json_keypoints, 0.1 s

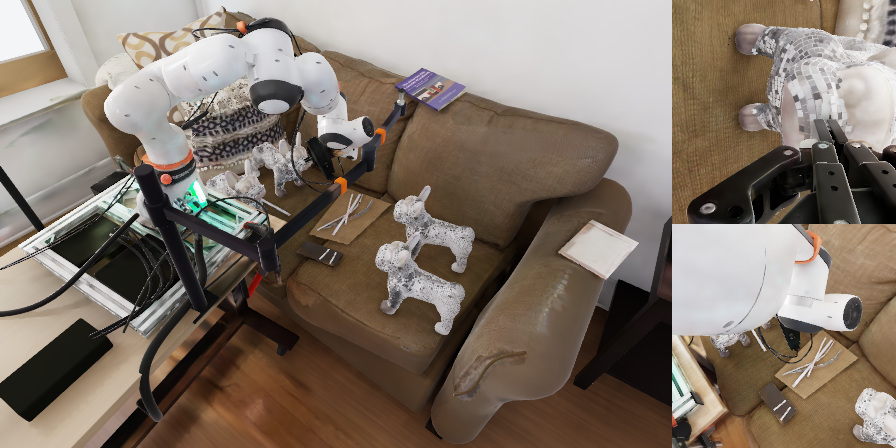R 477 -117 207, 0 74 -67, 15 66 74, 5. Camera -531 -898 1138, 59 38 -71, 55 -84 0
{"arm": {"points": [476.1, -205.6, 287.4, 474.7, -124.7, 198.0, 478.4, -108.3, 216.1]}}

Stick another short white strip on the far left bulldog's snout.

{"arm": {"points": [474.6, -206.2, 288.1, 472.2, -132.4, 191.0, 479.0, -103.2, 223.0]}}
